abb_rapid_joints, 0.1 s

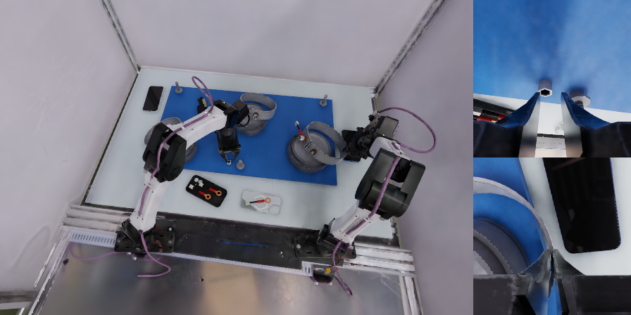R joints -28 99 57 -17 -18 5, 362 -428 56, 58 4 -81, -35 -89 -30, 5. L joints -38 133 110 -67 0 -48, 324 27 42, 2 -1 -100, 18 -98 2, 24. Camera -149 -25 937, 47 3 -88, 3 -100 -1
T_ROB_R: MoveAbsJ [-27.9,98.8,57.4,-16.8,-17.6,5.1], vmax, fine, tool0;
T_ROB_R: g_MoveTo 4.9;
T_ROB_L: MoveAbsJ [-38.0,133.2,110.1,-66.8,0.0,-47.6], vmax, fine, tool0;
T_ROB_L: g_MoveTo 23.9;

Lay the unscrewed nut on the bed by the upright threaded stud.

T_ROB_R: g_MoveTo 0.0;
T_ROB_L: MoveAbsJ [-37.4,130.5,111.3,-71.6,-0.1,-44.3], vmax, fine, tool0;
T_ROB_L: g_MoveTo 23.3;
